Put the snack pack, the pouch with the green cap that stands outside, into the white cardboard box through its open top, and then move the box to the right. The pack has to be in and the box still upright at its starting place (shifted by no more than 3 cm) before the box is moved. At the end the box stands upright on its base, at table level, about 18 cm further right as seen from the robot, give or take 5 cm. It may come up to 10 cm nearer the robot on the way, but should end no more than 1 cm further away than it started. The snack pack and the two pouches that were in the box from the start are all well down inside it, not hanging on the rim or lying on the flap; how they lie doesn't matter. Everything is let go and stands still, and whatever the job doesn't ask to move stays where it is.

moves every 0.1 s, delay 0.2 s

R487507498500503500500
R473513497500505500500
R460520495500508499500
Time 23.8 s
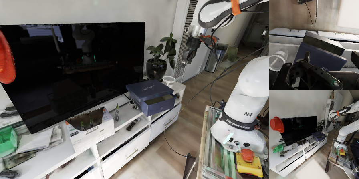C532 R581572430493600500433495426087e649474332

R463519494499507499500
R461521494499507499500
R459521495499508499500
R455521495499510500500
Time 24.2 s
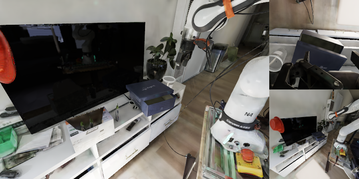C532 R574576429493600501430496428087e646472335

R462517496499508500500
R461517497499508499500
R458517498499509499500
R453518497499510500500
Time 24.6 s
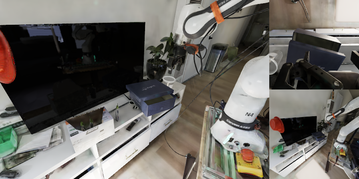C532 R562583427494600501425497434087e638468342

R460515498499508500500
R459517498498508499500
R457518498498509499500
R452520497499510499500
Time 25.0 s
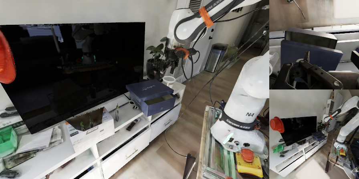C532 R552588425495600502420497439087e629466349

R459517497499509500500
R458519497499509500500
R457520497498509500500
R453521496498510499500
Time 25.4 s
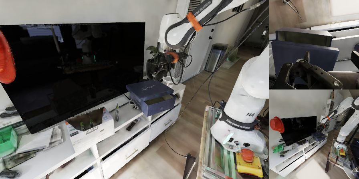C532 R541593424496600502416497446087e619465355

R459517497498508499500
R457519496499509499500
R455520497499509500500
R452521496499510500500
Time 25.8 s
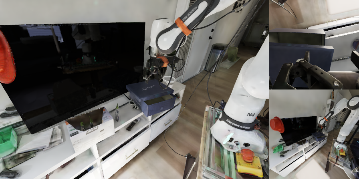C532 R531598423497600502412498452087e610466361

R460518496499508500500
R458519496499509500500
R457520496499509500500
R453522496499510499500
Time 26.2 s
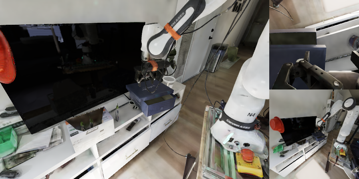C532 R520603421497600502409498458087e600468366

R460518497499508499500
R458520497499508499500
R457521498499509499500
R453522497500510499500
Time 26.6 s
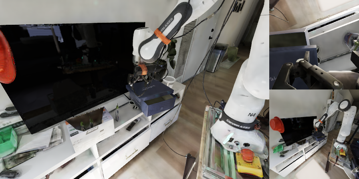C532 R509609419497600501406498466087e591472371

R461519497500508499500
R460520497500508498500
R459521497500508498500
R456521498500509498500
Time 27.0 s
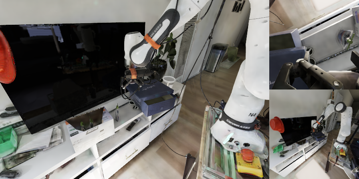C532 R498614418498600500404498473087e582477374

R463518498500507498500
R467517498500507497500
R472515499500506497500
R475512499500506497500
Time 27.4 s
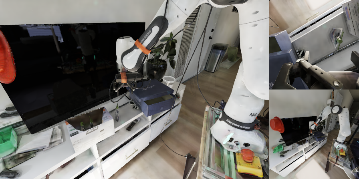C532 R488619417497600500402497479087e574482376

R479510500500505497500
R483508500500505497500
R486507500500504497500
R488506500500504497500
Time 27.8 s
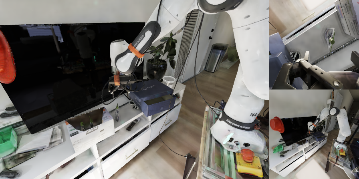C532 R479623416497600500401497484087e568487378

R490505500500503497500
R491505499500503497500
R491504499500503497500
R493503499500503497500
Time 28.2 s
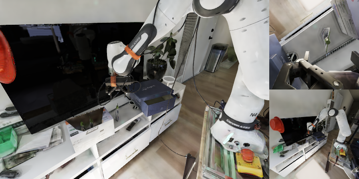C532 R476625416498600500401498487087e565490378

R495502499500502498500
R498501500501502498500
R500500500501502498500
hold
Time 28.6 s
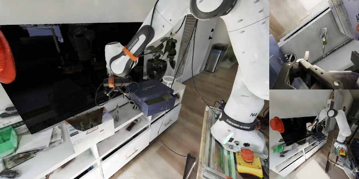C532 R474626416498600500401498488087e563492379

hold
hold
hold
hold
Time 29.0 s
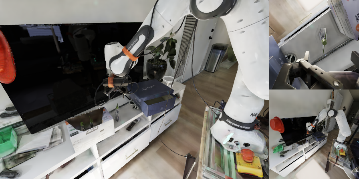C532 R474626415499600500401499489087e563492378

R501501501
hold
hold
hold
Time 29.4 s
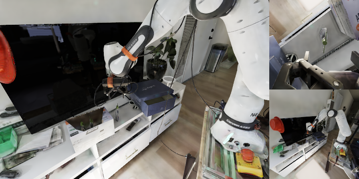C532 R474626415500600500401500490087e563492378

hold
hold
R500514498499503500463
R500526496499506500463
R500527496500506500466
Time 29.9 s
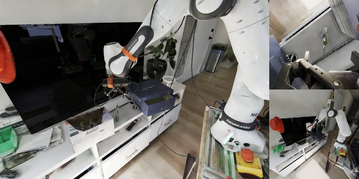C532 R474627415500600501401500490086e562493378

R497530496500505501476
R495527498500503502487
R494524499500502502500
R495517500500502502500
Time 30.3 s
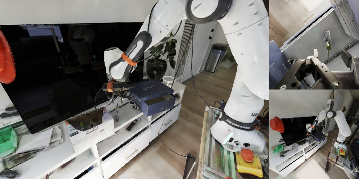C532 R475633414502600500400502494054e560495378

R495514501500502503500
R494512501500501503500
R495511501
R495511500
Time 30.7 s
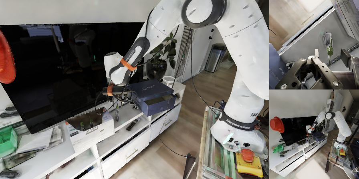C532 R475639414503600500400503496051e557499379

R495512500
R495512500
R495511500
R495508500
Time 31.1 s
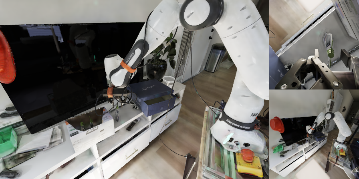C532 R475642414502600500400502496051e556500380

R495505501
R495502501
R496501500
R496501500
